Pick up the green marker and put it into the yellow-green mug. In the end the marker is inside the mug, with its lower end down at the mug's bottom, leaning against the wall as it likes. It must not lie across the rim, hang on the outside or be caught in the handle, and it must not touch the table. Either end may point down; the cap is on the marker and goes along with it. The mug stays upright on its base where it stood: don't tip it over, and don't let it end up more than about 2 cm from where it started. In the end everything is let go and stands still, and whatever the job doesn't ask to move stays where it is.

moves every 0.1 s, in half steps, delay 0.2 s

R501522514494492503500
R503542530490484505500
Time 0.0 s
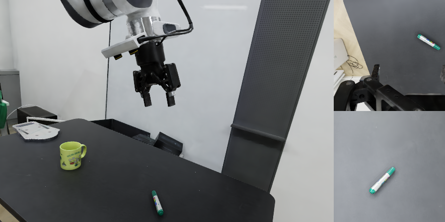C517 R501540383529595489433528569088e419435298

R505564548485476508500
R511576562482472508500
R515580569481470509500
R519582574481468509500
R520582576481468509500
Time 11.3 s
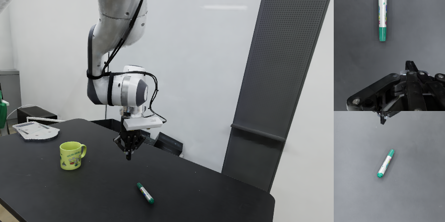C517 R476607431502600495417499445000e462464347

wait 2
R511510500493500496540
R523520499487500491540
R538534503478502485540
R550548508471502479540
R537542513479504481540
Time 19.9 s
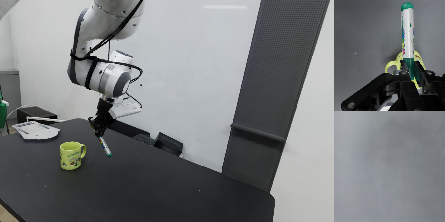C517 R439592448471594517447499415016e469465341

R410466515520478532490
R407468518518478533490
R409468519518478533490
R415468522517478532490
R438472519515482525490
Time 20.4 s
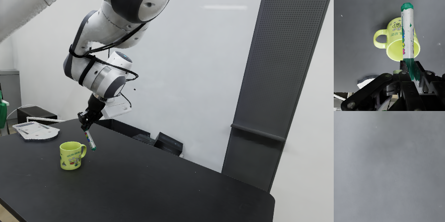C517 R423588451453586521457498410016e476472341

R448474518514484524490
R455476516511486521490
R458474513511486518490
R461474510509488517490
R466474507509488514490
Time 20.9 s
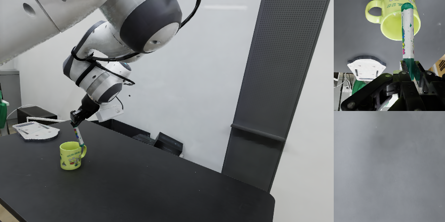C517 R413587454442578522463499407016e481480342

R470476505508488512490
R475476504506488511490
R475476504506488511490
R476476502507488510490
R477476501506488508490
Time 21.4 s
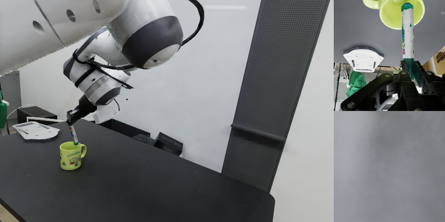C517 R408586456436574523465499406016e483485343

R484476499505490507490
R489476498504490504490
R493476496503490503490
R494476495503490503490
R494478495501490501490
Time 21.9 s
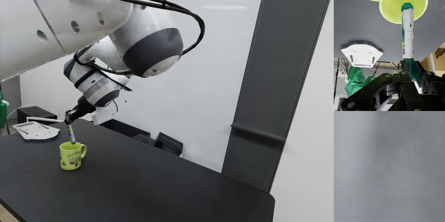C517 R406586457434571523466499406016e484488344

R494478495503492500490
R497480494503494500490
R500486494
R504494493
R507498493
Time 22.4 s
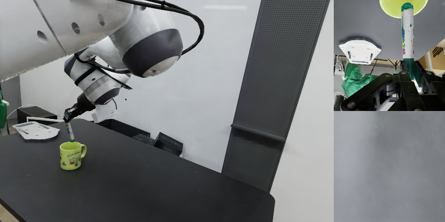C517 R404584457432570522469500405016e484488344

R505500494
R503500494
R501500496
R500500494
R500500494
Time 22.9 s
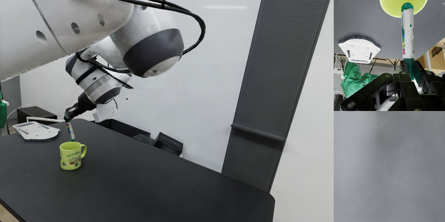C517 R405583457432570522470500405016e485488343

R500502497
hold
hold
hold
hold
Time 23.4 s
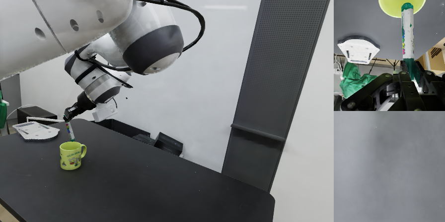C517 R405583456433571521470500405016e484487343

hold
R496518507
R489534512
R488562513
R487584518
R487594520
R485582525504500504490
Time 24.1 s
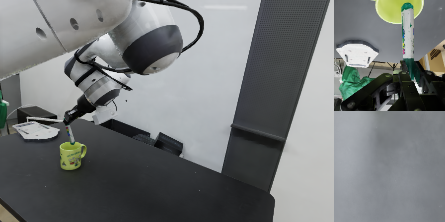C517 R406589455434572520470498405016e484488344

R487574526506500505490
R488566527507498504490
R488560527507498504490
R487556526507500504490
R487550526506500503490
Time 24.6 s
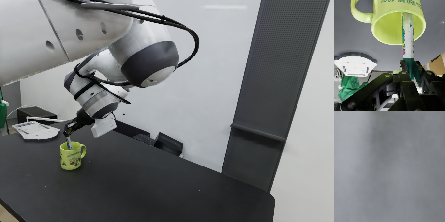C517 R406601454433572519470497405016e484494348

R485544525507500501490
R485540525507498501490
R484538523507498501490
R485538522506500503490
R487538520
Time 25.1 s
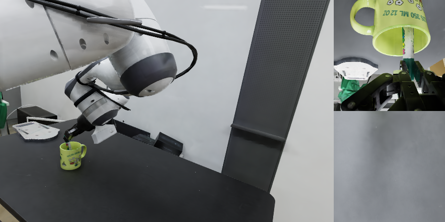C517 R406606455433572519470498405016e484498350

R487534520506500503490
R487528520507498501490
R487524520506498500490
R485520519
R485520519
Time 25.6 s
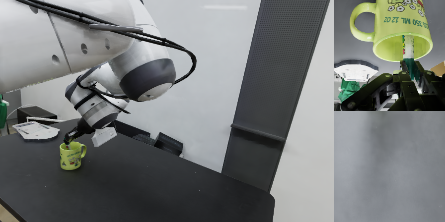C517 R406608455433571520470498405016e484501351

R485520519
R488518516
R489514512
R496508507
hold
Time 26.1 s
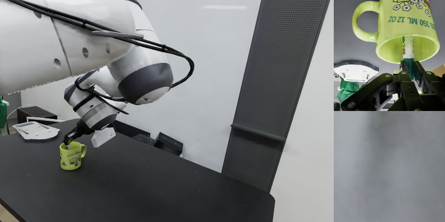C517 R404611457433571520471500404016e483503352

R503496500
R504494498
R503496497
R501496496
R501496496
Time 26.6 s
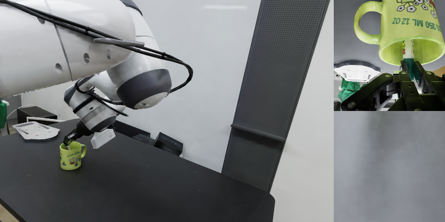C517 R404612458433571521470500405016e483505352

R501496496
R501496496
R501496496
R501496496
R501494496500500500534
R501494496500500500534
R501494496500500500534
R500494494500500500525
R511468491500500500540
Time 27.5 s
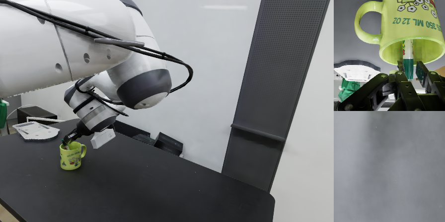C517 R404611458433571521470500405033e483504352

R519440488500500500540
R529400486500500500538
R535374480497500500529
R529372478493500499520
R520380478491500498512
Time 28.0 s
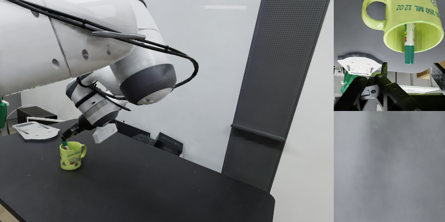C517 R407600459432569524470503405076e485499348

R508424480491500498500
R501460484491500498500
R498488487492502500500
R497498492492502503500
R498500496493502505500
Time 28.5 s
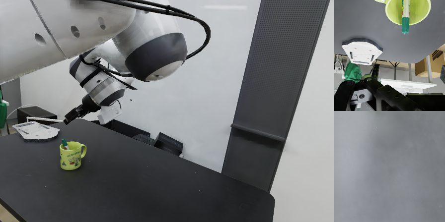C517 R410585456433571523471503404088e486489341

R501500499494502503500
hold
R503498503
R503498503
R502498504
